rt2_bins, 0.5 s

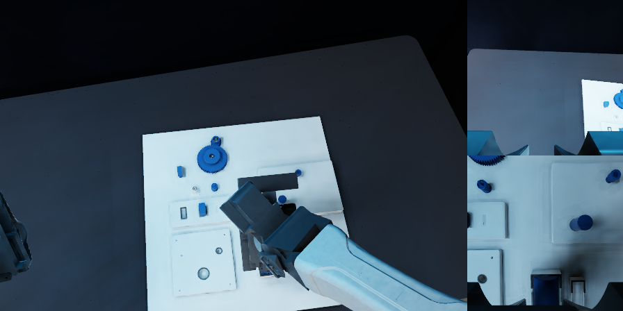R 272 -96 40, 33 -4 -94, -12 -99 0, 46. L 340 247 251, 77 1 -63, 1 -100 -1, 31. Camera 152 -4 769, 41 -10 -91, -23 -97 0

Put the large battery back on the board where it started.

0 128 128 128 128 128 128 97 128 128 128 128 128 128 147
